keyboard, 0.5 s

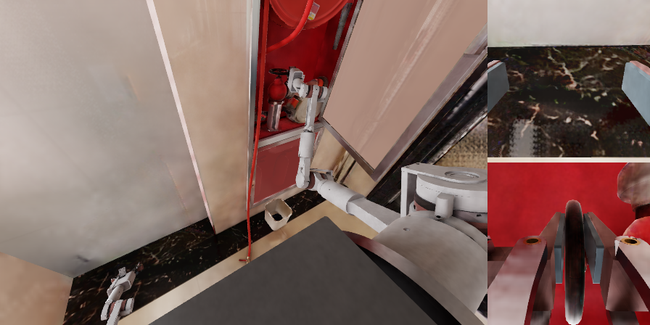R 244 192 952, 4 1 100, 0 100 -1, 14. L -634 1031 274, -36 68 64, 88 2 47, 78. Base. Head -29 41. Camera 1446, 0 66 75, 100 0 0

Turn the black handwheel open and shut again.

R> d7 w10 q13 x14
